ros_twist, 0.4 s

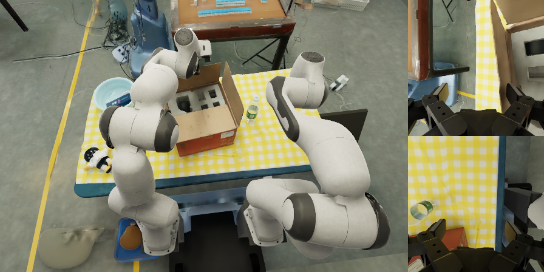R 329 -333 344, -3 0 -100, -100 2 3, 85. L 693 19 334, 49 -13 -86, -87 -4 -49, 85. Camera -194 36 1192, 48 -2 -88, -8 -100 -1

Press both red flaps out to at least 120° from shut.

right_twist: {linear: {x: 0.037, y: 0.042, z: 0.021}, angular: {x: 0.02, y: 0.02, z: -0.21}}
right_gripper: {position: 0.085}
left_twist: {linear: {x: -0.100, y: 0.051, z: 0.042}, angular: {x: 0.12, y: 0.14, z: -0.27}}
left_gripper: {position: 0.085}
